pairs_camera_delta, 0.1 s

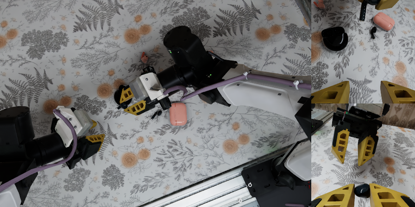R -64 2 654, -87 45 19, -45 -89 2, 15. L -139 65 684, 73 -25 64, 59 71 -39, 33. Camera 762, 1 -20 -98

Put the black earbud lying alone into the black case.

R: position x=+26 y=-27 z=-24 rotation rx=-2.4 ry=+8.0 rz=+4.9 grip=-5 | L: position x=+14 y=-32 z=+16 rotation rx=+6.3 ry=-6.1 rz=-9.8 grip=+34
